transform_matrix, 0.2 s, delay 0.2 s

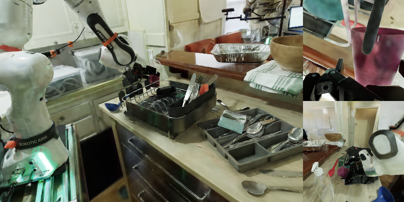R 585 335 129, 83 5 -55, -31 86 -41, 84. Camera 182 -657 484, 31 85 -43, 92 -39 -10
matrix: -0.452 -0.315 0.835 0.585 -0.511 0.858 0.047 0.335 -0.731 -0.405 -0.549 0.129; gripper: 0.084

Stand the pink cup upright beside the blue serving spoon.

matrix: -0.456 -0.313 0.833 0.588 -0.489 0.870 0.059 0.339 -0.744 -0.380 -0.550 0.124
